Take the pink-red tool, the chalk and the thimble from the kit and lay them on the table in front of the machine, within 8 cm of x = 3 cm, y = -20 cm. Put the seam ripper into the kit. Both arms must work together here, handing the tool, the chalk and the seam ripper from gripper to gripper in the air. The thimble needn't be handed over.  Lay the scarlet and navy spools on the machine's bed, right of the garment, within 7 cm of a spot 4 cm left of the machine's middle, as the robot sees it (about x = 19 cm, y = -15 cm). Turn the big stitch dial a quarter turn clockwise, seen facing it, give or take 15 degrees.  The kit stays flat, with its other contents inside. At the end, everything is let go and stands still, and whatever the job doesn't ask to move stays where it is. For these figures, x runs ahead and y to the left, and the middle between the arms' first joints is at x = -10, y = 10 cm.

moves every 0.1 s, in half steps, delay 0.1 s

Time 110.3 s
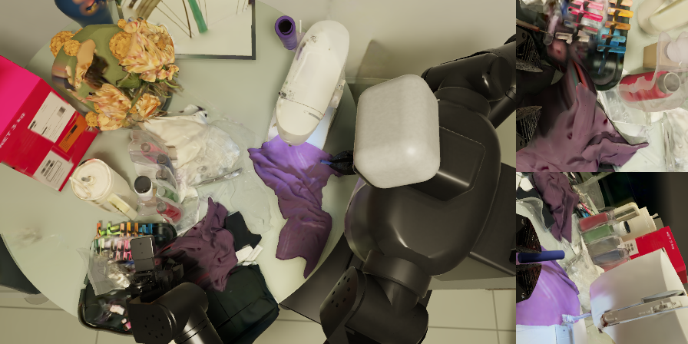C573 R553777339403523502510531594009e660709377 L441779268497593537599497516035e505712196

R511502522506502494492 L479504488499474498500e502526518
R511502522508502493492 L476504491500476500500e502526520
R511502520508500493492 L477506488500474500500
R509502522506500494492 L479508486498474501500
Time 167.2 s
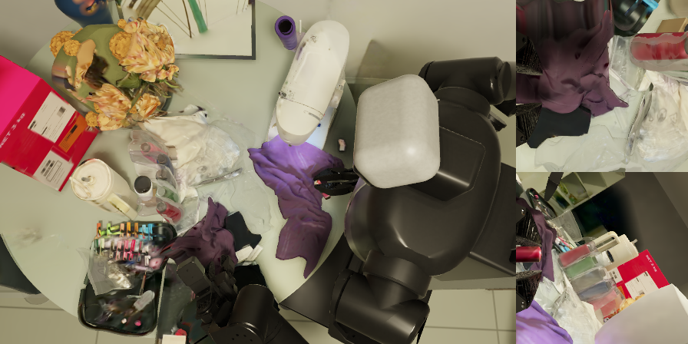C573 R542776324400505494497547588024e653724366 L472784272491582557585477547028e545739203

R518502509504498499490 L480500490
R518504511505498496490 L482498489
R520506517505500496490 L477500486498498501500
R523506518505500496490 L472498484496498501500
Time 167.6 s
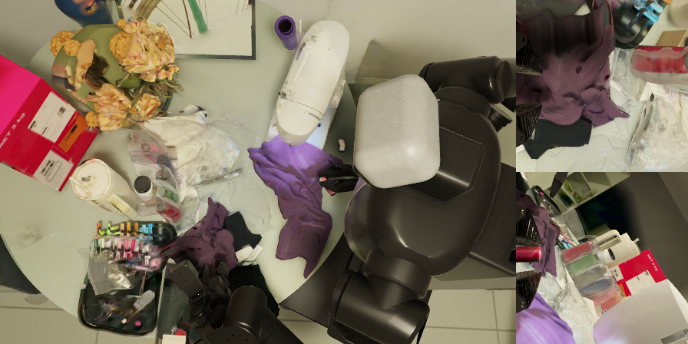C573 R545776327400506494497544590024e655722368 L468784269490583555585478549028e543738204

R523504518507498496490 L472498484496498501500
R523504518507498496490 L474500485e485502507
R520504517506498498490 L474500485496498501500e488504508
R520504517506498498490 L474500485
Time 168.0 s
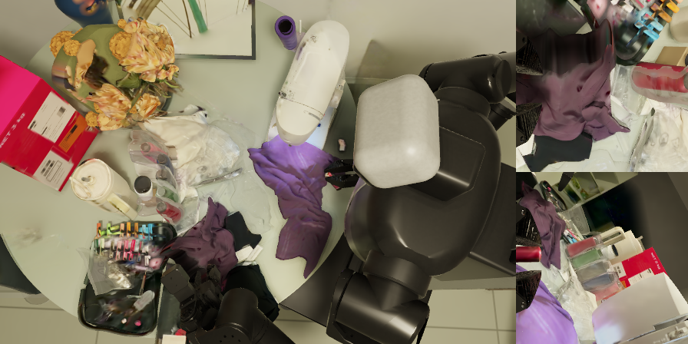C573 R549776330401508493497541591024e656718371 L463784265488585552584480551028e539738204

R523506518507498496490 L475498487498498501500
R517504513505500496490 L482498489
R513502515505500496490 L482498489498500501500
R514502518505498496490 L477500486496500501500
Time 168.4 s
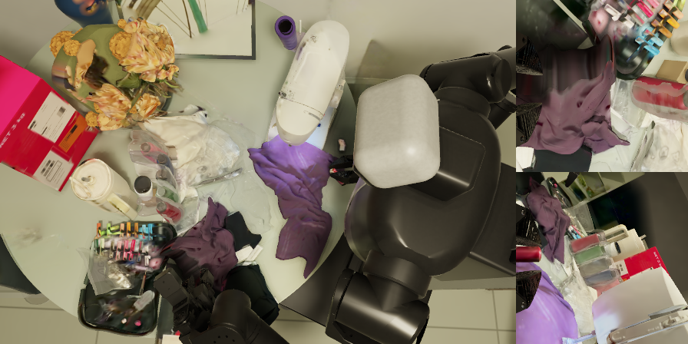C573 R552777334401511493498537593024e657716374 L459784263488585551583481552028e537738204

R516506522507498496490 L472498486
R516506522507500496490e507480510 L474500485497498503500e488502508
R516504522507498496490 L474500485e489504510
R518506522506498494490 L475500487498498501500
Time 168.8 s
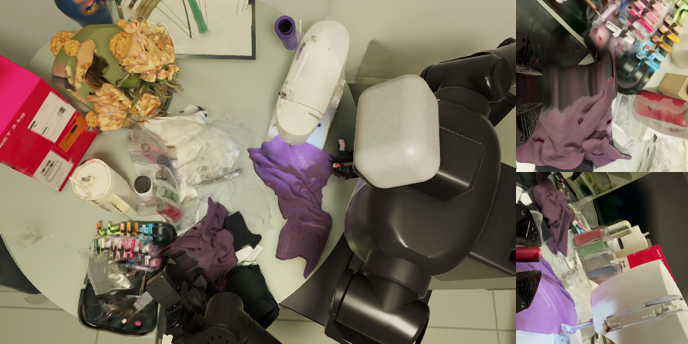C573 R555778338401513492497533594024e658713377 L454785260486586548583484553028e534737204

R516506522507498496490 L472498484496498501500
R515506520507498496490 L472498484
R512504517505500496490 L482500491498498501500
R511506515504498494490 L482500489
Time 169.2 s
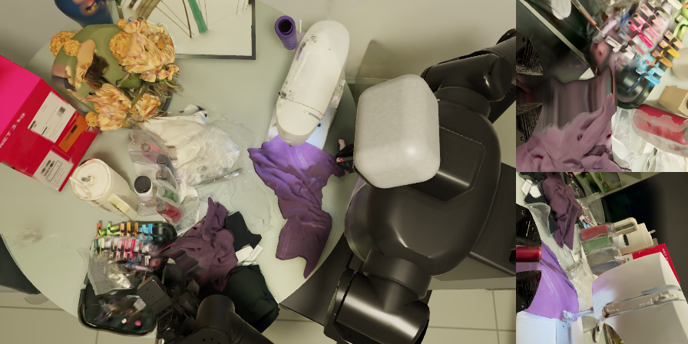C573 R557778342402516492497529596024e658710380 L450785257485587547583485554028e532736204

R512508519506496494490 L477500486496498501500
R512510525508496493490 L474500483
R512510524508496491490 L474502485496498501500e487502513
R512510524508496491490 L474502483e487504513
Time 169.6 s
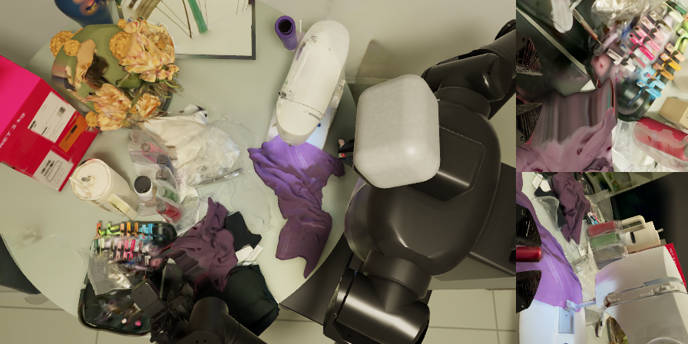C573 R560780346403522491496524597024e657706385 L445785253483588543582488556028e529736205

R512508524506496492490 L474502490498498501500
R514510523506496492490 L472502486
R511508520506496494490e500480515 L477500486497500503500
R510510518508496491490e497478518 L477502486
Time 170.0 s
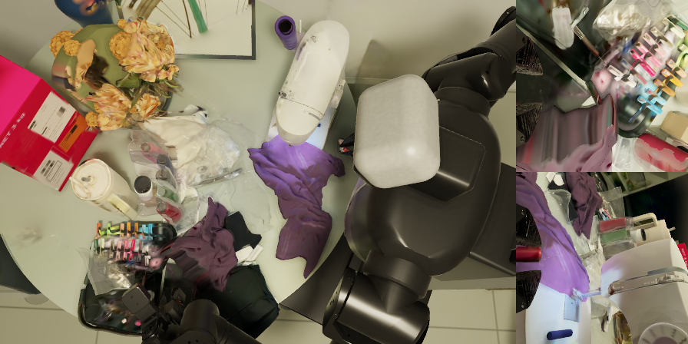C573 R562782351404526489494520598024e655701391 L440786250482589542581489557028e527736206

R509512522507496489490 L474502485496498501500
R509512522507494489490 L474502483
R509512522507494489490 L474502485496498501500
R509512522507494489490 L474502483
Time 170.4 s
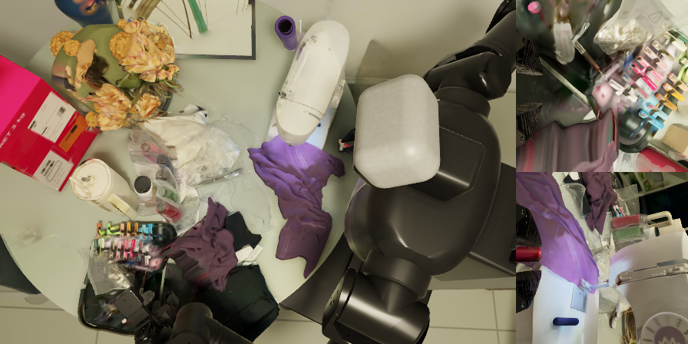C573 R564784355407534487492516598024e653697396 L436787247481590540581491559028e524735206

R509510520507494489490 L474502485498498501500
R509512520507492489490 L474504485498498501500
R507514521506492487490 L475504487497498503500
R507516521508492487490 L475506487
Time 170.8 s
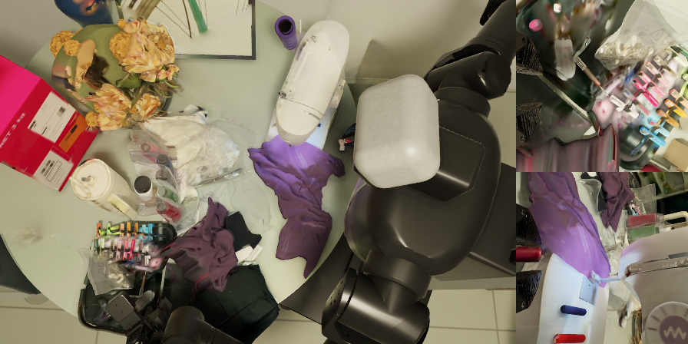C573 R565787360411542485488511599024e647692403 L431788243480590538580493560028e521734207

R506514519508492487490 L475506487
R506514519506492487490 L477506486498498501500
R504514518506490487490 L476506485
R506516519508490485490 L477506486496500501500
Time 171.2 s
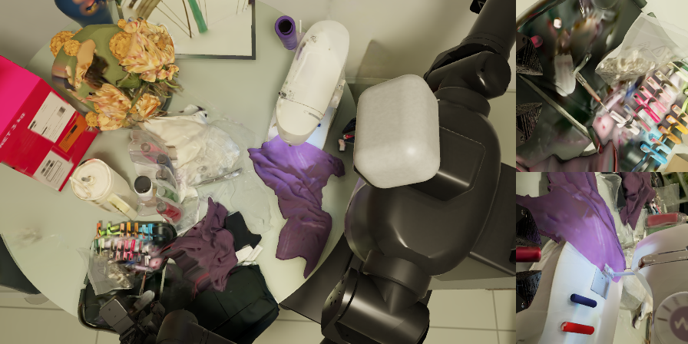C573 R566790364416551482483507598024e639686410 L426790240479591536579494561028e519733208

R504516520508490485490 L474508485
R504516518508490485490 L474508485498498501500
R502510514505494490490 L482506489
R504510513505494488490 L482506491498500501500
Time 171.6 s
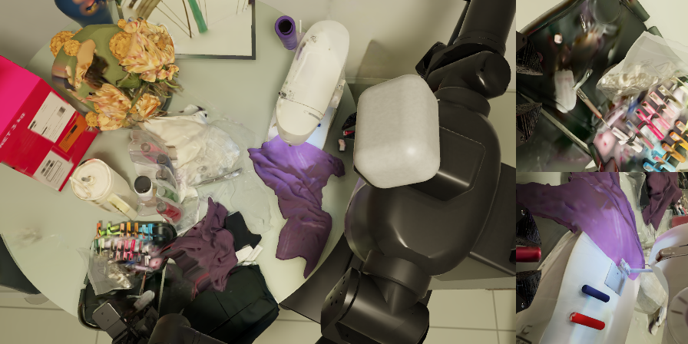C573 R566792368422559480478504597024e630681415 L422792237478591534579496562028e516732209

R506518517506492486490 L477508488
R506518517508488485490 L477508486498498501500
R504516518508490485490 L477508486
R500508513505494490490 L483506493
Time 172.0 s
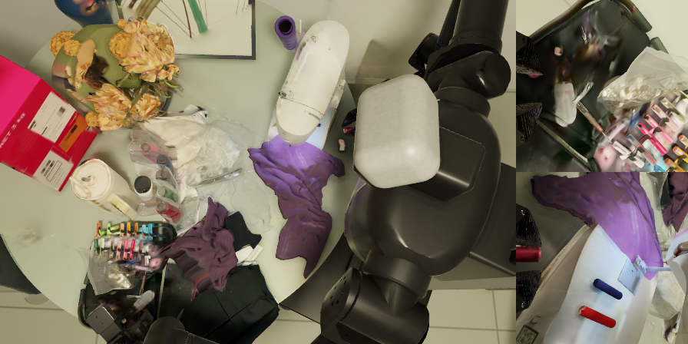C573 R568796371429567479473503596024e623678418 L419794235478592533578497562028e514731210

R501508510503494491490 L485506492498500501500
R504512513505492488490 L482506491
R502512514505492490490 L482504491
R502510512506494492490 L485504492498498501500
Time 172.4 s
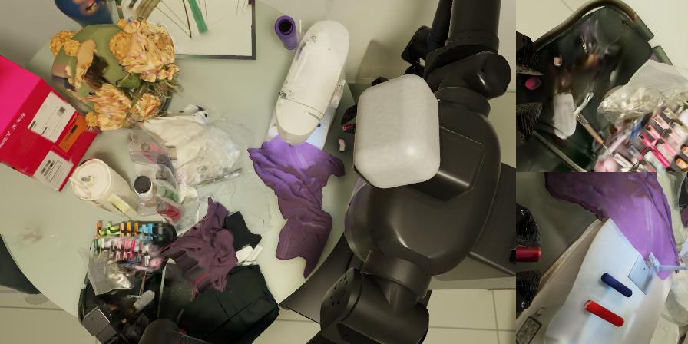C573 R568798374436574477468502595024e615674420 L415796233477592532578498562028e511730211

R499508511504494492490e466490505 L485504492
R497506511504494492490e466490505 L487504494
R502508508504496492490 L488504495
R503506503503498495490 L491502497
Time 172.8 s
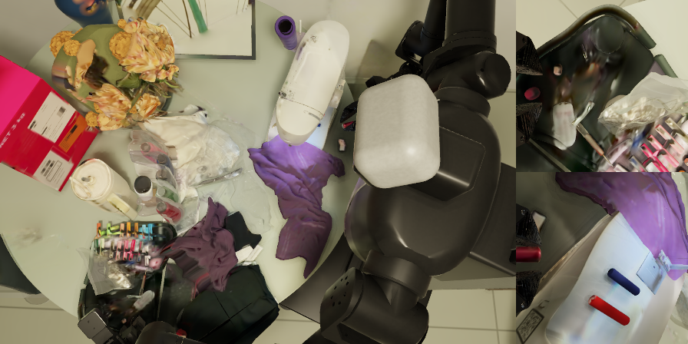C573 R568800376441578478465501594024e609672421 L413797231477592531578498563028e510729212

R499504504501498496490 L491500497
R498506507503496495490 L491500497498500501500
R499506509503496497490 L491500497
R498504507503496497490 L491500497
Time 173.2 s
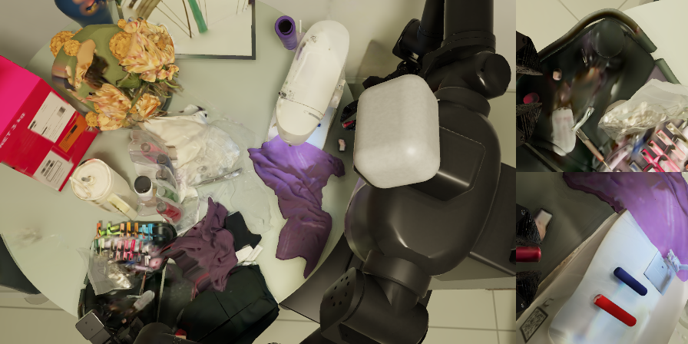C573 R569801377444580477464501593024e607671421 L412798230477593530578499563028e508729212

R501504508503498495490 L492500496
R497502505503498495490 L492500496
R499504504 L492500496499498503500
R499504504501496497490 L491500499
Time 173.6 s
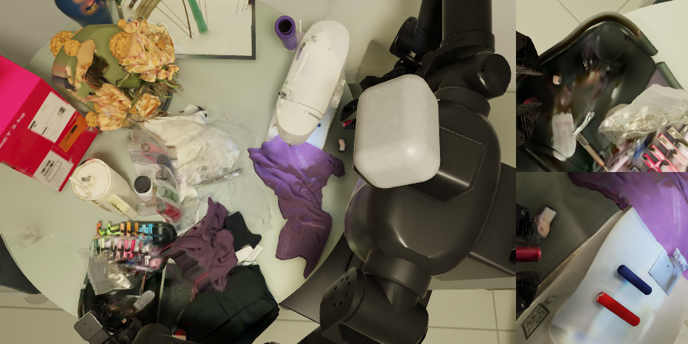C573 R569802378446581478462501593024e605670422 L410798229476593529577500564028e508728213

R500506506503496495490 L494502500
R501506508503498495490 L493502498
R499502504501498497490 L493500498
R499504504503496497490 L493500498
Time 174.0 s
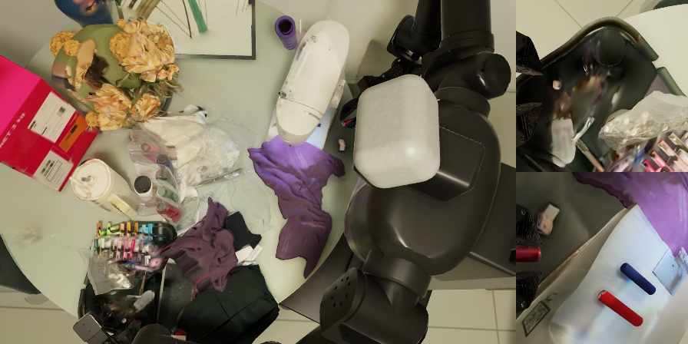C573 R569803379449583478461501592024e603669422 L410799229476593529577500564028e507728213

R500504506 L493500498
R497502505501498497490 L491500499
R499502504 L494498500
L496498501
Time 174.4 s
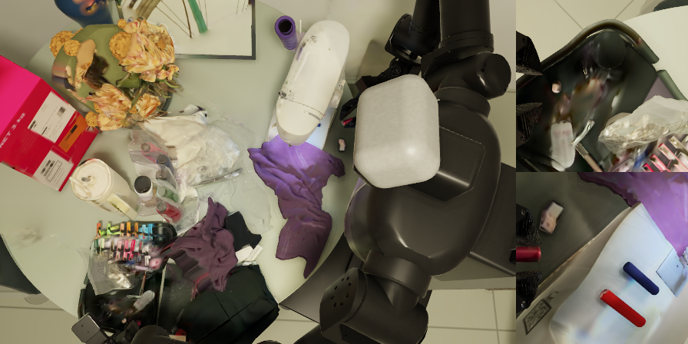C573 R569803380451584478460500591024e602668422 L409800228476593529577500564028e506728214

hold
hold
L496496501
L496496501
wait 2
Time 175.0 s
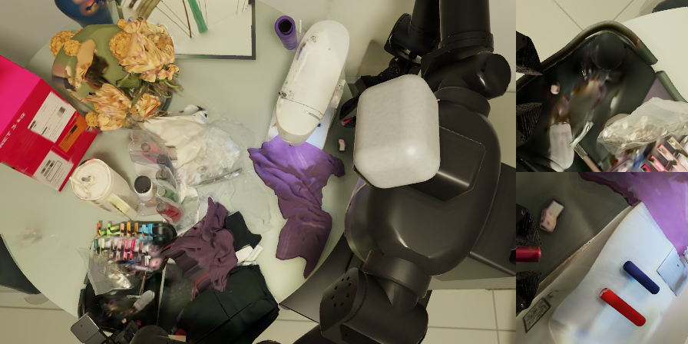C573 R569803380451584478459500591024e602669422 L408799228476593529577500564028e506728214

hold
R500508500 L497508503
R498514501 L496516506
R500518500 L497520509
R500516500 L497520509
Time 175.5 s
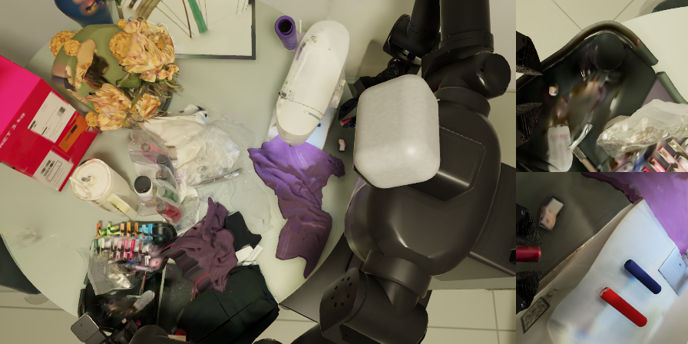C573 R568805381451584478459500591024e602670422 L407801228475593529577501564028e505728215

R502514499501500497490 L497516509
R502512499 L499514509
R501510497 L498514507499500498500
R502510499 L498514507
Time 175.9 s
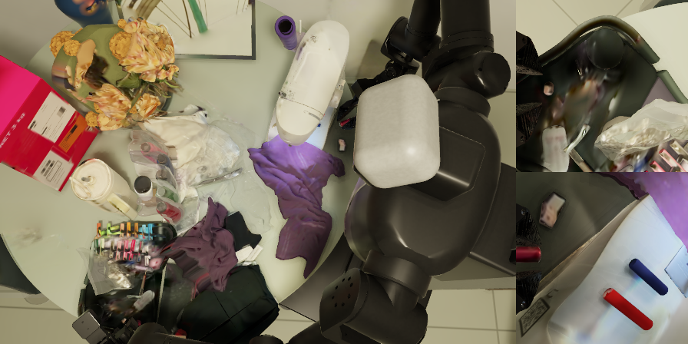C573 R568808381452585479459500591024e603672422 L407805230476593529577500564028e504728217

R502510499 L496510508
R502510499 L497510505
R504510499 L499508504
R504508499 L499508504
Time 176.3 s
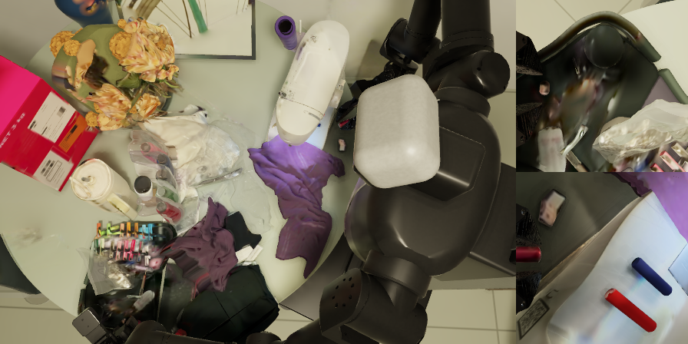C573 R567809381452585479459500591024e604673422 L406806231476593529577500564028e503727218

R502506499 L497508505
R502506499 L499508504
R504508499 L499508504
R504508499 L499508503
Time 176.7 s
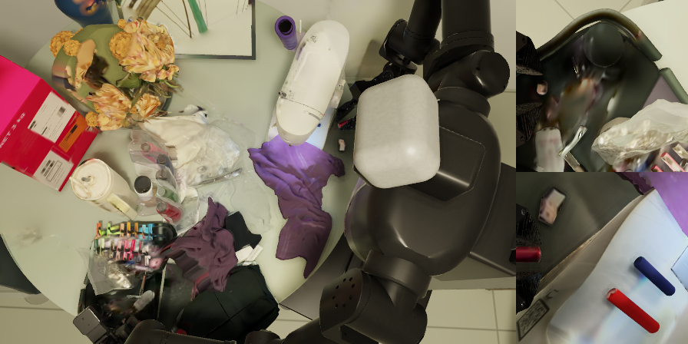C573 R567810381452585479459500591024e605674422 L406808231476593529577500564028e502727219

R504506499 L499506504
R502506499 L499506504
R504508499 L499508504
R504508499 L499510504
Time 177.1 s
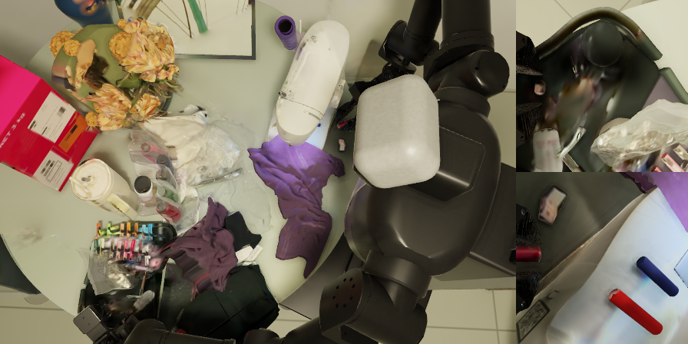C573 R567811381452585479459500591024e606675422 L405809232476593529577500564028e502727220

R504506499 L499510504
R504506499 L501510502
R504504499500500500514 L503508501497500499472
R504502499499500498512 L504506499497500499472
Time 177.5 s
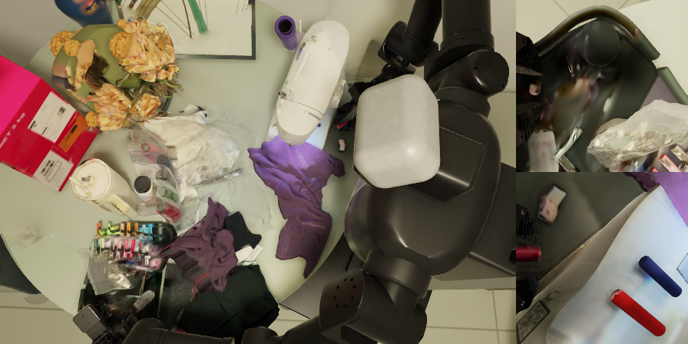C573 R567812381452585479459500591024e606676422 L405810232476593528577500564019e501727221

R504502501499500498510 L504504501500502500481
L503504501500500500485
L503504501500500500485
L503504501499500498485
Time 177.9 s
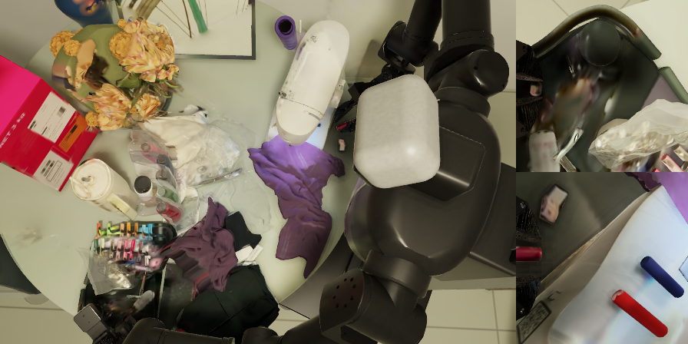C573 R567812381452585478459500591034e606676422 L405810232476593528577501563015e501727221

L503504501
L503504501
L503504501
L503502501
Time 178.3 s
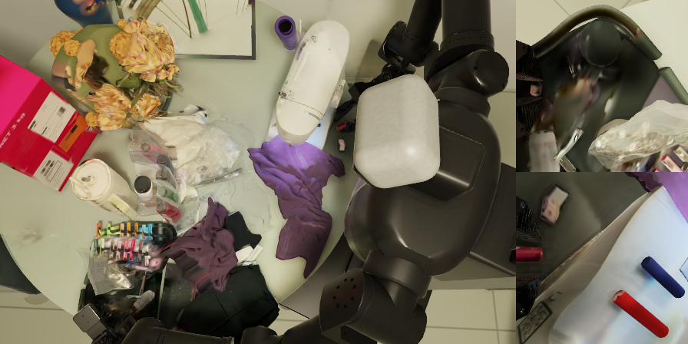C573 R567812381452585478459500591034e606675422 L405810232476593528577500564015e501727220

L503502501
L503504501
L503504501
L503504501
L503504501
R509468501 L507470502502502499490
R518438503499502503500 L513436502
R533422519499510511506 L533416517508504506490
R552422530499520515506 L558416538515508508490
R568430535498526513511 L577426544519510507490
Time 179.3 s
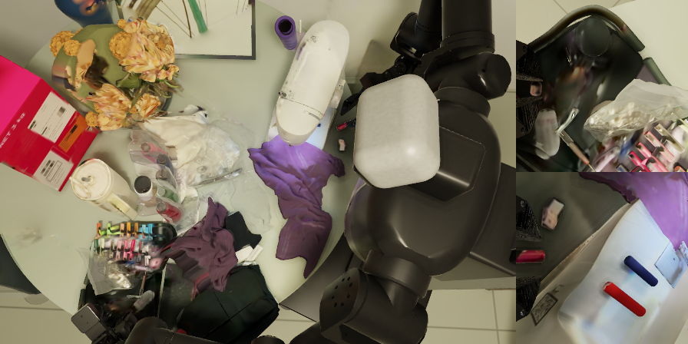C573 R573798383444581481467499594038e606668421 L412796237477591535579496561015e509730214

R567432539497526516508 L577424542520510508490
R567434539497526518511 L577424544520510508490
R570436541497528518508 L579426548519510507490
R567436537497528518512 L578426546519510507490
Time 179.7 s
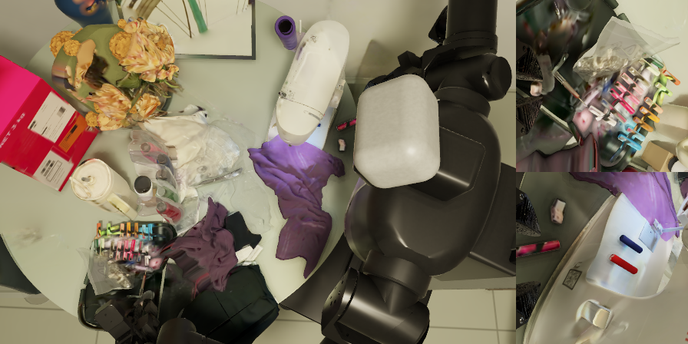C573 R584784390432572489484499599048e613666420 L426782246476584548583492556015e522734207

R567436537497526516508 L576424547519510507490
R547456527497518511507 L555446533514506504490
R529478518500510506500 L533466519509504503490
R509488508499504504500 L515486508
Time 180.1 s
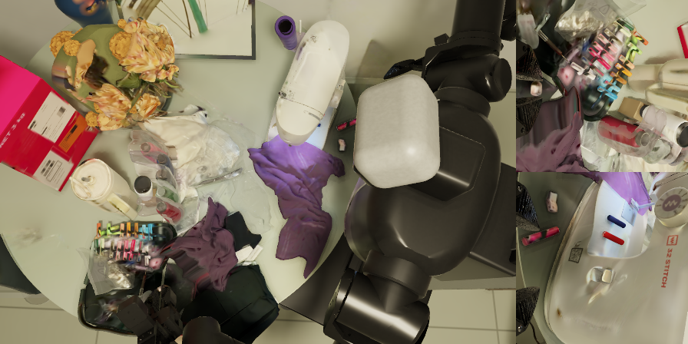C573 R595773396424564500501501600058e621668419 L440769255476577559586488549015e531737205

R503496503 L504496501
hold
hold
hold
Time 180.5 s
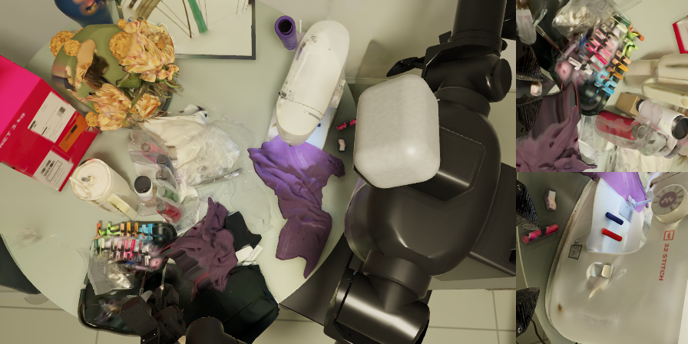C573 R596772396423564500501501600059e622668418 L440769255476577560586488549015e533737205

hold
L511500507
L521502512505502503490
L526504515507502502490
L526504515506502500490
L524502515505502503490
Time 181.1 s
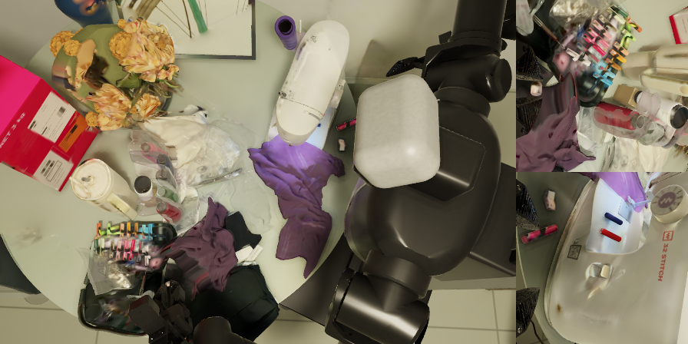C573 R596772396423564500501501600059e622668418 L445769258477574563587487547015e537739206

L524504515505502503490
L526506515504502501490e528504497
L526504515505504503490e528502495
L517502507
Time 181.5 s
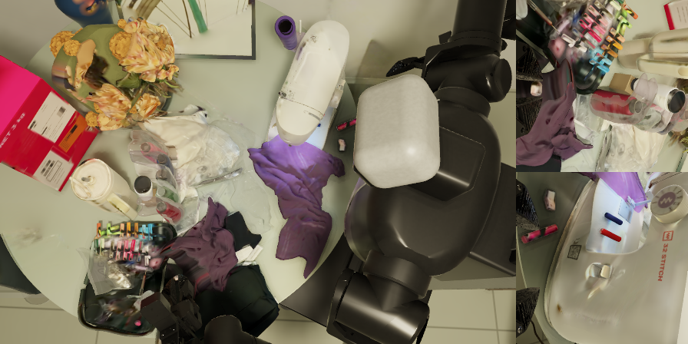C573 R596772396423564500501501600059e622668418 L450770261477571566589487545015e542741207

L517504507504500501490
L521502512506502500490
L526504515506502500490
L526504515505502503490
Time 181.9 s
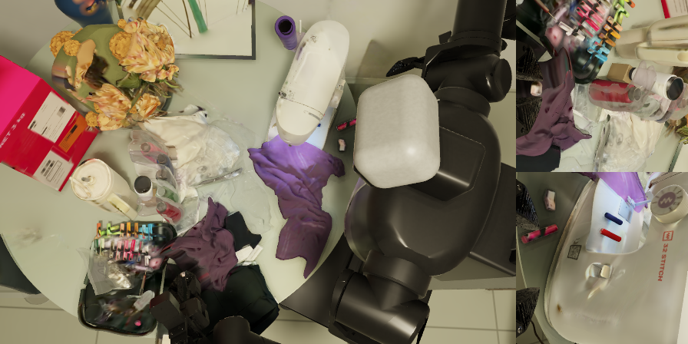C573 R596772396423564500501501600059e622668418 L454770263477569569589486543015e547742208

L526504515505502503490
L526504515506502500490
L524504515506502500490
L524504515505502503490
